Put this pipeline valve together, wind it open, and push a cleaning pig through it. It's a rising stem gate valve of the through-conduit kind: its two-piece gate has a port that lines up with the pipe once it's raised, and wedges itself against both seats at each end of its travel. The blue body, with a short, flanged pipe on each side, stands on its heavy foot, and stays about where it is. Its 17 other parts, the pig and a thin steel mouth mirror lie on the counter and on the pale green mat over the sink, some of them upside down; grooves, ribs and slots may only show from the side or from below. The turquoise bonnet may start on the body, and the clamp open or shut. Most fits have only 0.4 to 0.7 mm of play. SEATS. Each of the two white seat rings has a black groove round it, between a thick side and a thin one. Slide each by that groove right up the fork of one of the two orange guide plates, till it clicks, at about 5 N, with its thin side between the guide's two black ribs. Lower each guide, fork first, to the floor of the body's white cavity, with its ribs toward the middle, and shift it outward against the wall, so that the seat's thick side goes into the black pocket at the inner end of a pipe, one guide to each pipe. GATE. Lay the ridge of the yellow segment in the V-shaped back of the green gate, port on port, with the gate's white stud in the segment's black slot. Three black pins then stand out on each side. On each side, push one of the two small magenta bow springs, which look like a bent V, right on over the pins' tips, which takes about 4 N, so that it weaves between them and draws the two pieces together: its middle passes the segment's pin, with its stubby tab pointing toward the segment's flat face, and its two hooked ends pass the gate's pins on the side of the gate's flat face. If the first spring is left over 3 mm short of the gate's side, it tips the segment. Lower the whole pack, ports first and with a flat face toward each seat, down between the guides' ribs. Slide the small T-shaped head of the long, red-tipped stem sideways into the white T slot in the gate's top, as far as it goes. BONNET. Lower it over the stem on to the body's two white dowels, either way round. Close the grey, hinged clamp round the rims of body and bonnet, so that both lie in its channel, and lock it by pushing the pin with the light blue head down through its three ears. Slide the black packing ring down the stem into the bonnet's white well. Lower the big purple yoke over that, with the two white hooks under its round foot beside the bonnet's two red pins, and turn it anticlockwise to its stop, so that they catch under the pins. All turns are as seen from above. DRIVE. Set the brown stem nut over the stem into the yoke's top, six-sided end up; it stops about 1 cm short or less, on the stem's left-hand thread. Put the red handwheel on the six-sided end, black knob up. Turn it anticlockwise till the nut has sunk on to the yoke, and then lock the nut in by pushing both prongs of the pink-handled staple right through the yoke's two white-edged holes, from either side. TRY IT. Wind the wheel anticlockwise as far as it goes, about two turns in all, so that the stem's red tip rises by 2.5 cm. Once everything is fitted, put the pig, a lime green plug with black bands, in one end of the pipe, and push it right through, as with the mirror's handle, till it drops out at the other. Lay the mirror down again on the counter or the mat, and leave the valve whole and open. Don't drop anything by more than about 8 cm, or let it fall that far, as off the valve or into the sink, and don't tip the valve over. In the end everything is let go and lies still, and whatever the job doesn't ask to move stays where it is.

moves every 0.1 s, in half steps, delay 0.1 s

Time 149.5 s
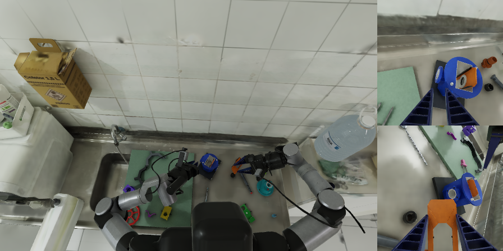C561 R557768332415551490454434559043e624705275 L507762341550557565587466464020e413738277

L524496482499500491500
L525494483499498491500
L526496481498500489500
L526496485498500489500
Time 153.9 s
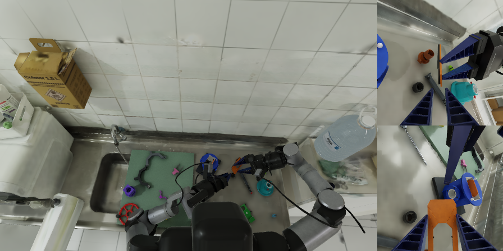C561 R557768332415551490454434559043e624705275 L549765325573539557562428469020e441761267

L505502501500502500500
hold
hold
hold
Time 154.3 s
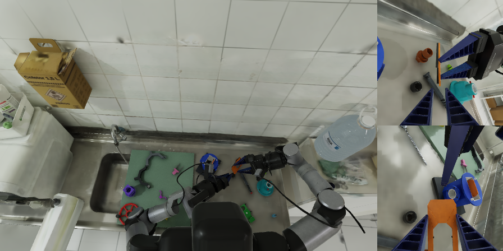C561 R557768332415551490454434559043e624705275 L550765325573539556562428468020e441761268

hold
L505500504
L509502508
L512502509
L511502507
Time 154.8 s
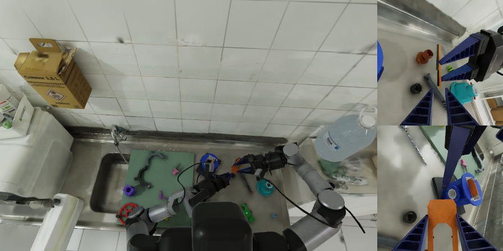C561 R557768332415551490454434559043e624705275 L551765327573539556562429468020e441761269

L510502506
L510502506499500498500
L508500502
L506500503e498492513
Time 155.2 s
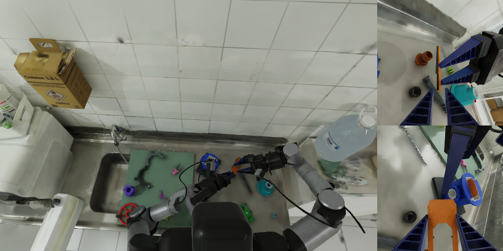C561 R557768332415551490454434559043e624705275 L553766328573538556562428468020e443760270

L506502503e496492514
L505504504
L506504503
L507502505
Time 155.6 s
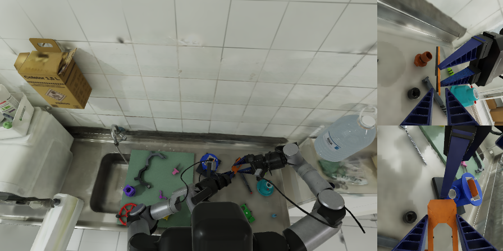C561 R557768332415551490454434559043e624705275 L554766329573539556562428469020e443760271

L508502502
L506502503
L505502501
L505500501e498492513
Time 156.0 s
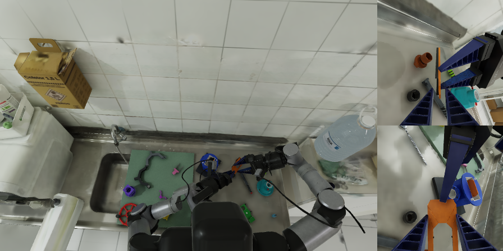C561 R557768332415551490454434559043e624705275 L554767330573539556562428469020e444759272

L508500502e497490515
L506502503
L505504504
L506504503
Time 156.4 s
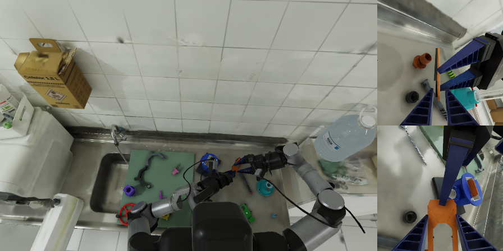C561 R557768332415551490454434559043e624705275 L556767331573538556562428469020e444758274

L504500500
hold
L502498499500500500480
L502500499500500500480
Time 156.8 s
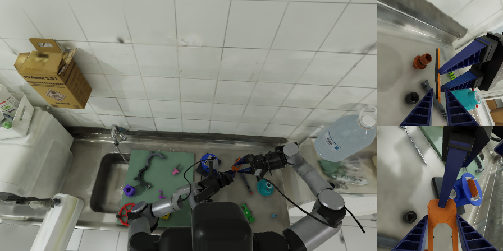C561 R557768332415551490454434559043e624705275 L556768331573539556562428469008e444758274

L502498499502500499492
hold
hold
hold
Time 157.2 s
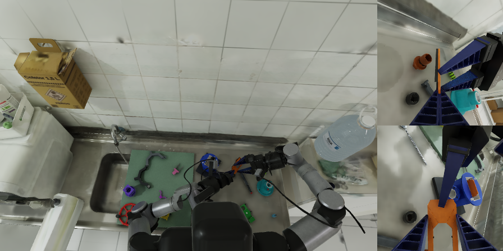C561 R557768332415551491454434559043e624705275 L556768331573538557562428468003e444758274

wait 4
R500500500500500500514
R500500500500500500510
R500500500500500500508
L498504501
L498504501
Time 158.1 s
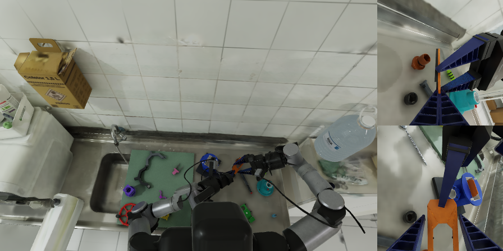C561 R557768332415551491454434559052e624704275 L556767330573538557562428468003e444758273

hold
R511494503
R524486505
R536476507
R543472507
R527484507
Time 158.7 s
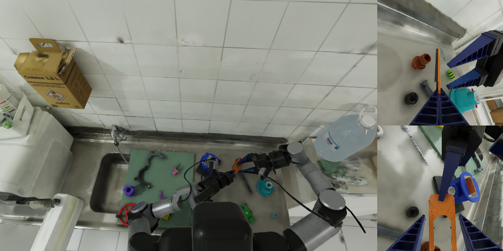C561 R563764333415551490454434559052e624704275 L556767331573538557562428468003e444758273

R509494504
hold
hold
L490492503498500501498
L483486507497500502498
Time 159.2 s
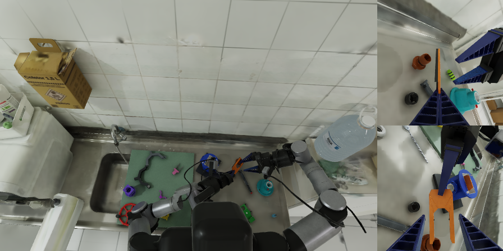C561 R564764333415551491454434559052e624703275 L556768330573539556562428469003e443758274

L479474512498498501498
L478474510
L480474509498498501498
L486482508
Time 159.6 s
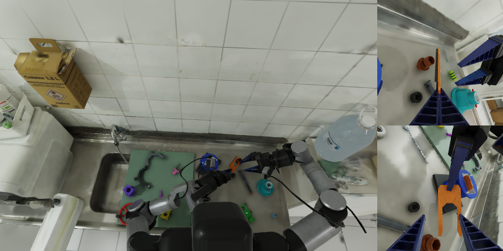C561 R564764333415551491454434559052e624703275 L551765332571542556564429472003e441756276

L486480508500500500498
L480482509498500501498
L476476511498498501498
L478478510
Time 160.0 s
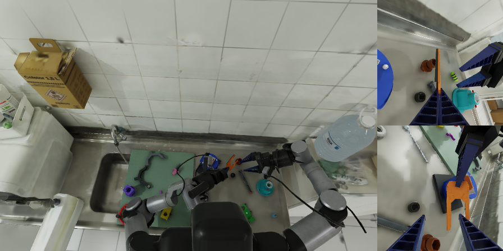C561 R564764333415551491454434559052e624703275 L547762334571543556565429474003e438753278

L478478510498500501498
L475480509
L480480509500500500498
R498502497499496498500 L480484509498498501498
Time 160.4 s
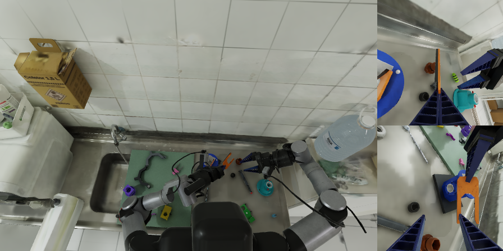C561 R564764333415551491454434559052e624703275 L542759335570545555565429475003e435751280

R495504491499490498500 L478482510498498501498
R494508490498488497500 L475480509498500501498
R496508489497490495500 L475482509498500501498
R496506489499490494500 L475482512498498501498e491496501
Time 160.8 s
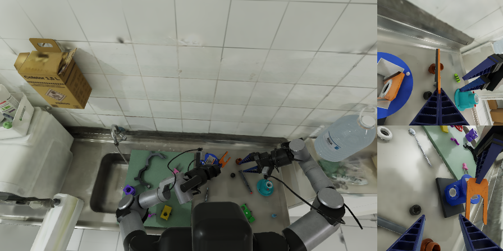C561 R563764331416552484448435556052e623704277 L537757337569547555567429478003e432748281

R496508489500490496500 L475484509e493496500
R494508490498490497500 L481486506498500501498
R496508489498490497500 L477488508
R494504490500490496500 L475484512498498501498
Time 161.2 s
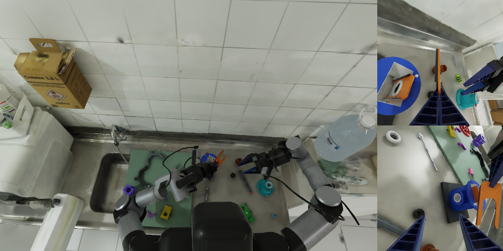C561 R562764329419554477443437552052e621704279 L533755339568549554568429479003e429747281

R496506489500490496500 L475486512
R492506486500490496500 L476486511498500501498
R495506487499490494500 L474486510
R493504488499488494500 L473486513499498503498
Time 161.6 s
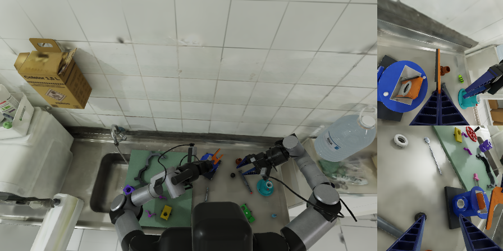C561 R561765327423557472437438548052e620703281 L527753341567551553569430481003e426744282

R494506490498490497500 L478488510e495496499
R496506489500492496500 L478490510498498501498e494498497
R495506487501492495500 L475492509
R493504488501490495500 L472494511498498501498
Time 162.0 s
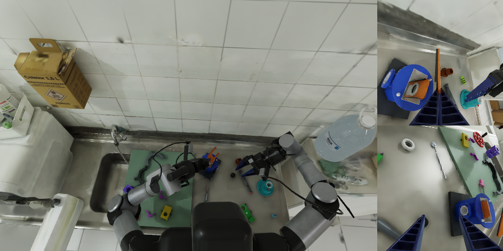C561 R559765324427559466432440543052e619703283 L522752342566553553570430483003e423742282

R495506487499490494500 L472494511497498502498
R492506486499490494500 L472494511
R492506486501488495500 L471490514498500501498
R495504487500490496500 L476492511
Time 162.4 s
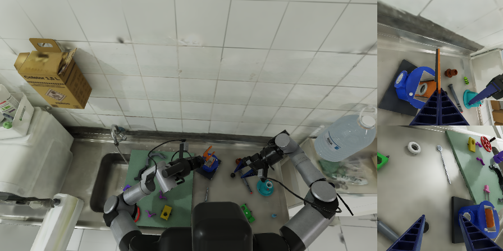C561 R558766322431562462427442537052e618702284 L517751344565555552571431485003e420740281

R495504487500490496500 L475496512498498501498
R494506485501490495500 L474498510497498502498
R491506484501490495500 L470500512497498502498
R492506486501490495500 L472498511497498502498
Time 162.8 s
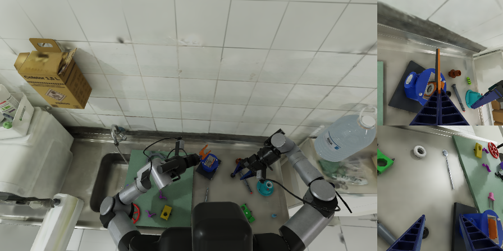C561 R557766319436564457423444531052e617701285 L511751346564557551572431487003e417738280

R493504488503490494500 L472498511
R492504486500490493500 L472498511497498502498
R494504490501492495500 L477500508
R493506483503488494500 L478502510498498501498e498502497
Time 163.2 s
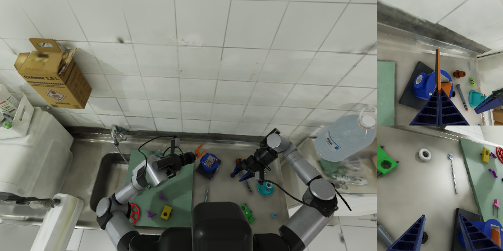C561 R555766316442567454419447525052e616700286 L506752348562560551573432490003e414736279

R491508480504486491500 L475504509497498502498e497502495
R487506477504484491500 L473506509
R487506477504484491500 L474504510497498502498
R486506476504484491500 L483504507
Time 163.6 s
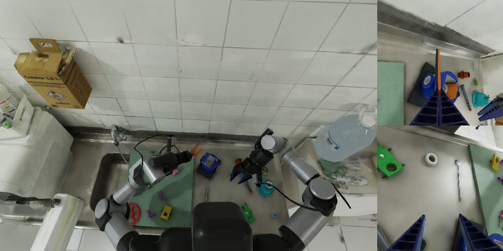C561 R553767312451572450414451514052e615699286 L501753350561562550574433493003e413736279

R486508476507482492500 L496498505
R485508474507482492500 L501494502
R487506477505484493500 L501494502
R488508479507484492500 L502494499
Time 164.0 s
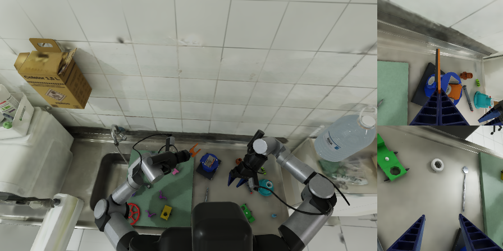C561 R550768307462576448410456501052e614697288 L500754350560563550574433494003e413736278

R487508477507484489500 L502496499
R485508474506484490500 L500496500
R487508477507486492500
R490508478507484492500
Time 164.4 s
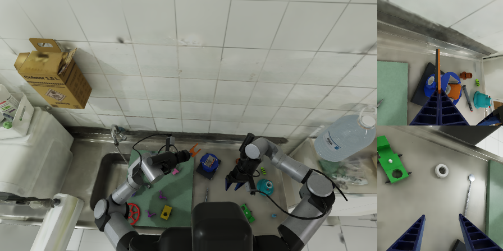C561 R548770303473581449408462490052e612696289 L500753350560562550574433494003e413736278

R489508476507482492500
R488510475508482491500
R487510477508486493500
R487508477508486493500
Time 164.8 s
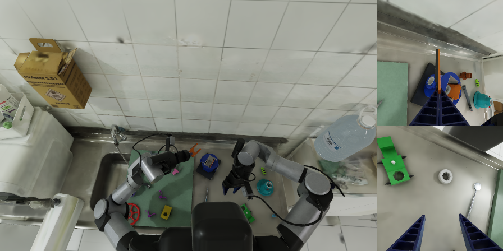C561 R545771298483585451408468477052e609695291 L500753350560562550574433494003e413736278

R490512478508484491500
R488512475508482491500
R490510478508486493500
R490510478508486493500
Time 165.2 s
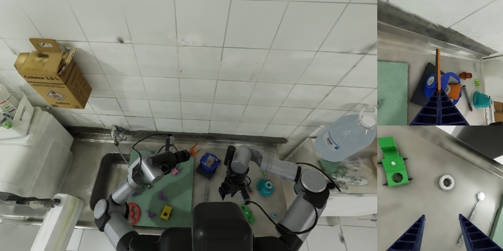C561 R543773293494589454409476465052e606694294 L500753350560562550574433494003e413736278

R490514478509484492500
R489514476509482492500
R493512479508486493500
R492512482508488493500
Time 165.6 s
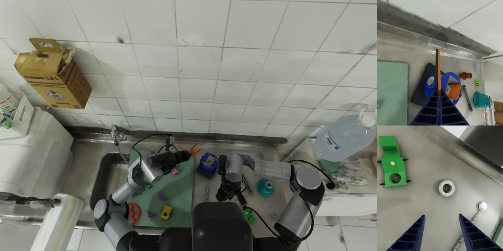C561 R541775289503592460413483454052e602693296 L500753350560562550574433494003e413736278

R494512485508488493500
R494510485506488494500
R497510486504490495500
R497510488504490495500
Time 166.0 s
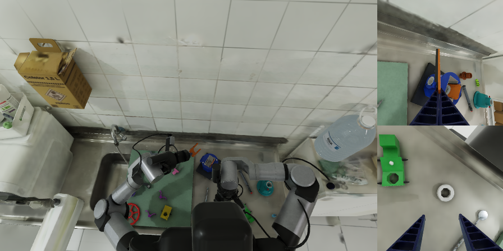C561 R540777286510593465416488447052e598693299 L500753350560562550574433494003e413736278

R497510490504492495500
R498508492504494495500
R499508494502494496500
R499508494503494498500e484484504
